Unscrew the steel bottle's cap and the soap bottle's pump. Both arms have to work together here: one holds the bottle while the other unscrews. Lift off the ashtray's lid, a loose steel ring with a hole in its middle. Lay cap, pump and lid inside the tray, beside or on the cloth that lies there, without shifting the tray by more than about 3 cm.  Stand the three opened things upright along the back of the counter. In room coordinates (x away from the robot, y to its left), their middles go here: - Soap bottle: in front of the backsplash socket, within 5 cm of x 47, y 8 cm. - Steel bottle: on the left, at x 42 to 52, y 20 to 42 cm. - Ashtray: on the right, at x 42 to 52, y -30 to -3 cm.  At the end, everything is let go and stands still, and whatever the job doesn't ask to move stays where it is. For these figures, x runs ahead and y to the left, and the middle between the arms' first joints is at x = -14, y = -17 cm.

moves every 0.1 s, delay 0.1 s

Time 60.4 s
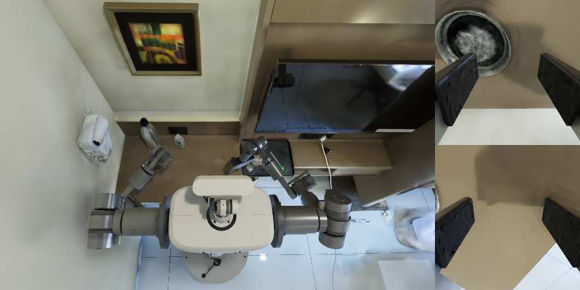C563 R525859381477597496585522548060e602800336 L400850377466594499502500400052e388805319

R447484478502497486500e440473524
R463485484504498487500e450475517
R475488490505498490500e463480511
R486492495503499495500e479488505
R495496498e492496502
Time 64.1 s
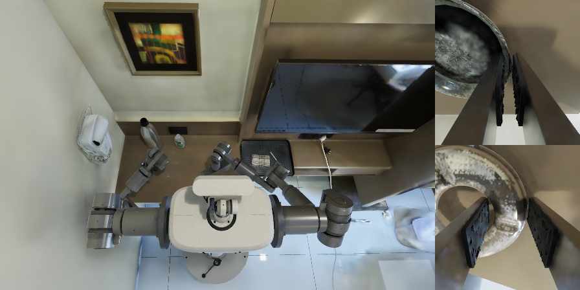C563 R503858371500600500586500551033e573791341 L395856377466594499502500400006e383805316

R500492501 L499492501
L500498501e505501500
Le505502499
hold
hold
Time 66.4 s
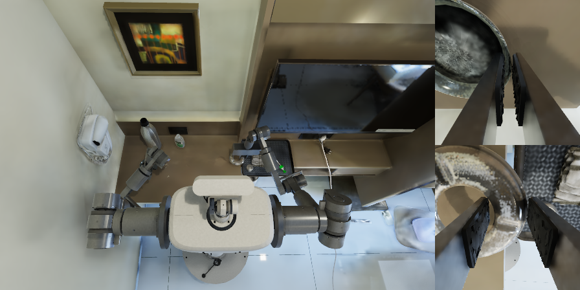C563 R549855406495600506600505501032e591797337 L395853377466594499502500400006e384805317

R558521505498523500500e498508482
R562525497496523499500e499507483
R560527489495521499500e500507484
R554525485496518498500e501506486
R542520484496513498500e501505488
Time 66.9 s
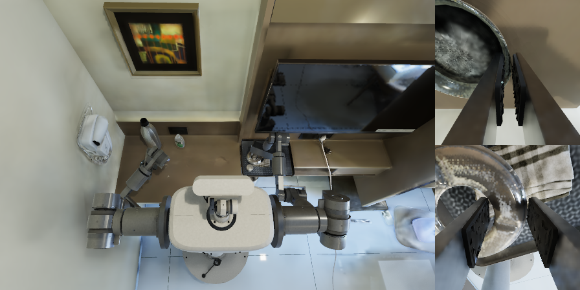C563 R580867406498600503592503461032e590801329 L395853377466594499502500400006e384805317

R526513488497508499500e500503493
R509505495499503499500e500501497
hold
hold
hold
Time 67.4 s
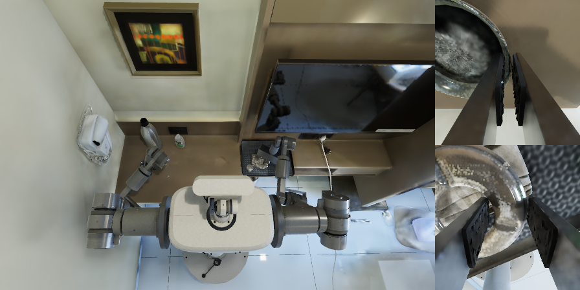C563 R590873402501600499587499451032e591803326 L395853377466594499502500400006e386805318

hold
L516501506499505499495e509499507
L558503521498516498495e532497524
L600499535497528497495e557491540
L619487541499534498495e569483546
L610479536502531499495e565478540
L573482522502521500495e543482525
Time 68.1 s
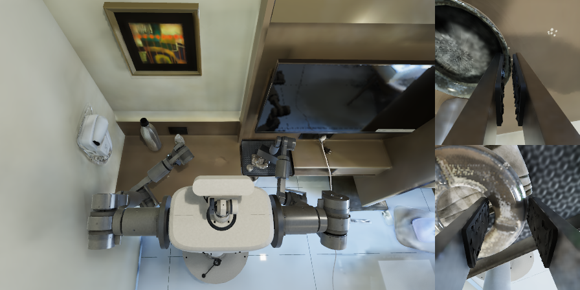C563 R590873402501600499587499451032e591803326 L437850392471595510460498408006e406801332

L528491509501508500495e517492510
L505497502
hold
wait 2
L505503507500503500495e503498503
L519508524500511500495e509491511
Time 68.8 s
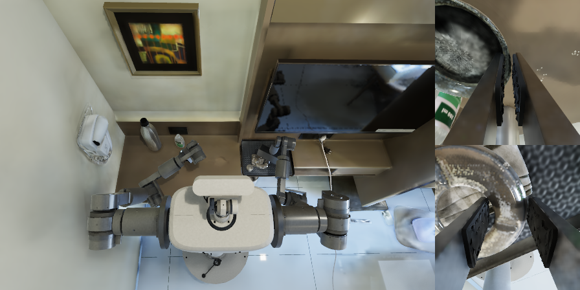C563 R590873402501600499587499451032e591803326 L450847397472595515448499415006e417796339

L533512541501520500495e515484519
L541513551502525500495e519479523
L540512552502525500495e520477523
L532509544502521500495e517479519
L520505528502513500495e511487511
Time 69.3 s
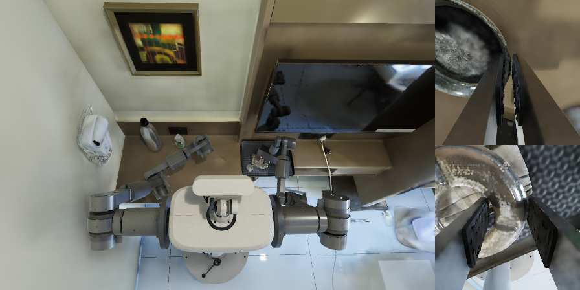C563 R590873402501600499587499451032e591803326 L468855422481594528417500445005e424788348

L508501510501505500495e505495504
hold
hold
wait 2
R500505500 L500506500
R500509500 L500512500
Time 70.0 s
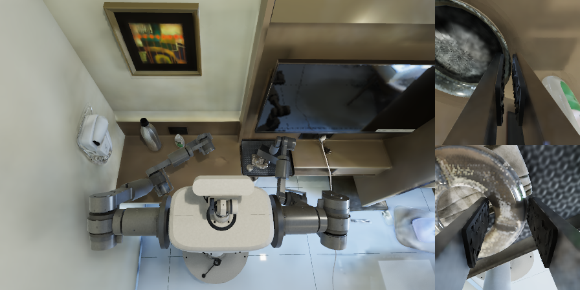C563 R590873402501600499587499451032e591803326 L470855425483594529414500448005e426785350

R500511500 L500514500
R500511500 L500514500
R500509500 L500511500
R500507500 L500508500
R500506500 L500506500
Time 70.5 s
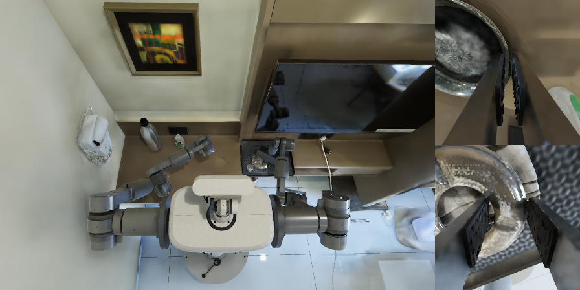C563 R589877403501600500588499452032e591803326 L470861425483594530414500449005e427786349

R501503500500500500520 L500503500500499500525
R500500500500500500520 L500500500500500500525
R500500500500500500506 L500500500500500500511
Le504502497
hold
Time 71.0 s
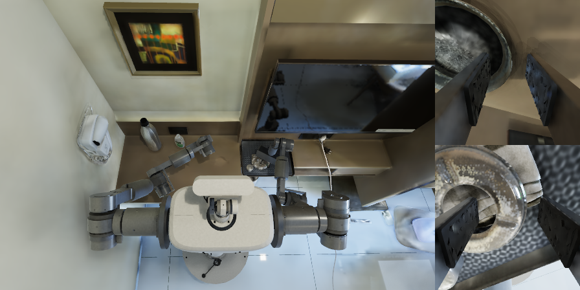C563 R589878403501600500588499452052e591803325 L471863425482594530414500448030e427786349

hold
R500494500 L500495498
R500488500 L502489497
R500486500 L503487496
R500486500 L502487496
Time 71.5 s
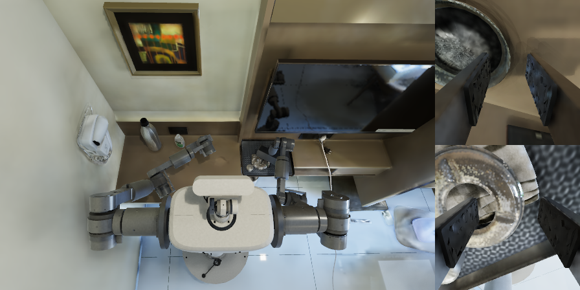C563 R589876402501600500587499451052e591803325 L471860424482594529414500448030e428786348

R500487500 L502487496
R500493500 L501493498
R500493497500500500518 L501493498500500500540
R500489494500500500518 L502489496500500500540
R500489493500500500505 L502487496500500500520
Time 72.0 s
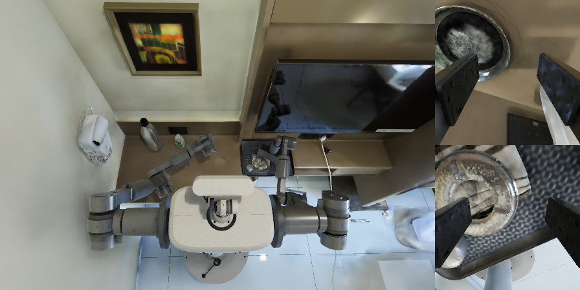C563 R590870402501600500587500451068e591803325 L472854422482594529414500448060e428786348

R500489493 L502487496
R500488493 L502487497
R500488493 L502487497
R500490494 L502489497
R500495497 L502494498
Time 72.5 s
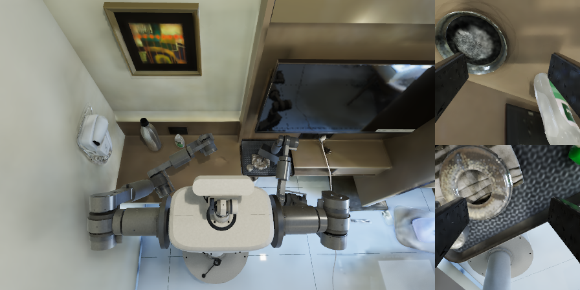C563 R590863399501600500587500451070e590803324 L473848420482594529414499448070e428786348

L500499500
hold
hold
hold
hold
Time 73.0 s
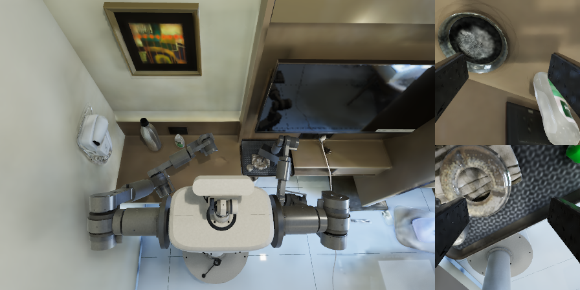C563 R590862398501600500587500451070e590804324 L473847420482594529414499448070e428786348

hold
hold
hold
hold
hold
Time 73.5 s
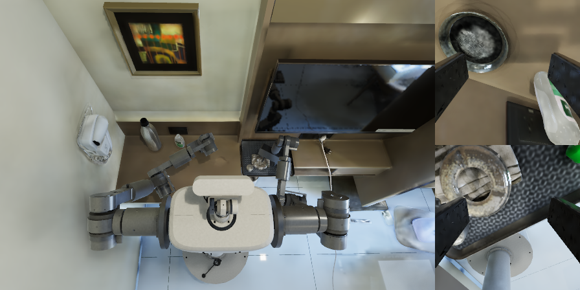C563 R590862398501600500587500451070e590804324 L473847420482594529414500448070e428786348

hold
hold
hold
hold
hold
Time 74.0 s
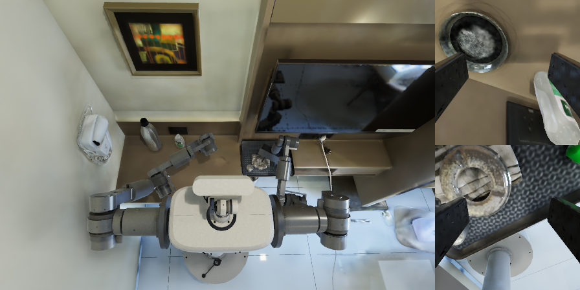C563 R590862398501600500587500451070e590804324 L473847420482594529414500448070e428786348

done
